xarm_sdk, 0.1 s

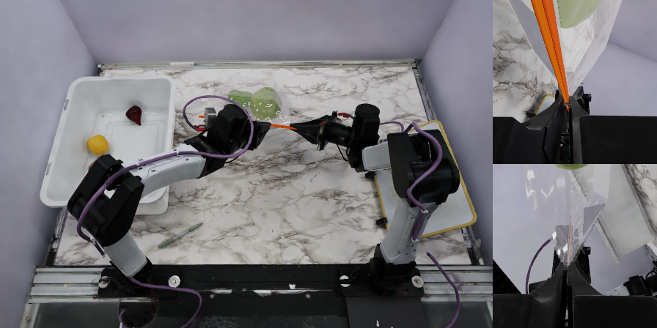R 385 -105 156, 46 87 -15, -50 12 -86, 3. L 375 -15 175, 77 -39 -50, 49 -13 86, 7. Camera -195 16 970, 50 2 -87, 0 -100 -2
right.set_servo_cartesian([384.8, -105.5, 155.9, -99.6, 29.2, -32.6])
right.set_gripper_position(26)
left.set_servo_cartesian([374.5, -15.4, 175.2, 120.1, 5.0, 66.1])
left.set_gripper_position(62)

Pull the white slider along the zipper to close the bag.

right.set_servo_cartesian([383.9, -106.6, 155.3, -99.9, 29.6, -32.8])
right.set_gripper_position(0)
left.set_servo_cartesian([373.7, -28.9, 178.1, 119.9, 5.6, 67.2])
left.set_gripper_position(0)
